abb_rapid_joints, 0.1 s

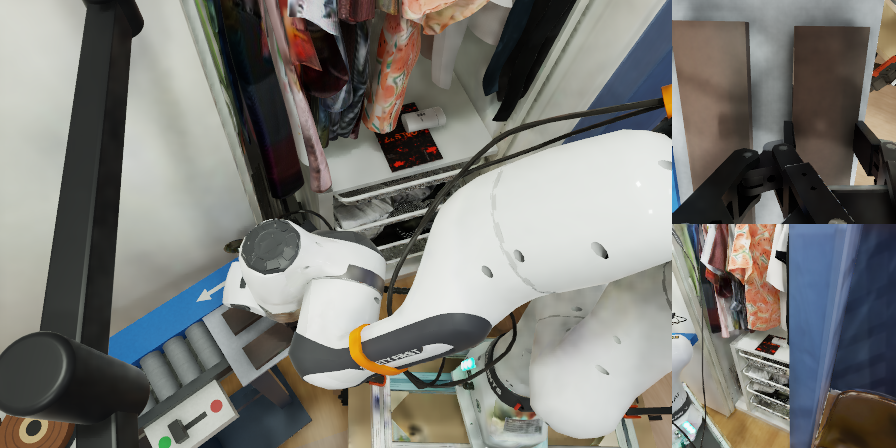R joints 71 -10 11 -155 0 145 -48, 400 -62 162, 0 0 -100, -63 78 0, 45. Camera 322 146 968, 1 -45 -89, -100 -2 0
MoveAbsJ [70.7,-10.2,10.6,-154.5,0.1,144.7,-47.8], vmax, fine, tool0;
g_MoveTo 45.2;

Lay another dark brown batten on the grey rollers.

MoveAbsJ [70.8,-10.7,10.6,-154.7,0.1,144.2,-47.6], vmax, fine, tool0;
g_MoveTo 5.2;
